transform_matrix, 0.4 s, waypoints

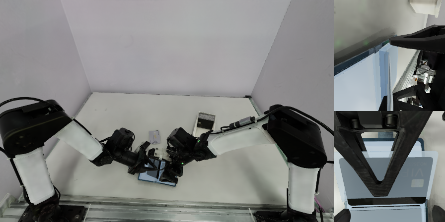R 183 29 35, 7 58 -81, 99 -11 0, 93. L 179 72 42, -8 -86 -50, -3 -50 87, 3. Camera -183 19 664, 76 0 -65, 2 -100 2
right matrix: 0.088 0.994 0.068 0.183 0.810 -0.111 0.576 0.029 0.580 0.005 -0.815 0.035; gripper: 0.093
left matrix: 0.996 -0.034 -0.081 0.179 -0.088 -0.495 -0.864 0.072 -0.011 0.868 -0.496 0.042; gripper: 0.003

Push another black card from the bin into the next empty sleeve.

right matrix: 0.089 0.994 0.059 0.177 0.821 -0.107 0.560 0.003 0.563 -0.002 -0.826 0.070; gripper: 0.084
left matrix: 0.996 -0.033 -0.078 0.180 -0.084 -0.492 -0.867 0.067 -0.010 0.870 -0.492 0.040; gripper: 0.000
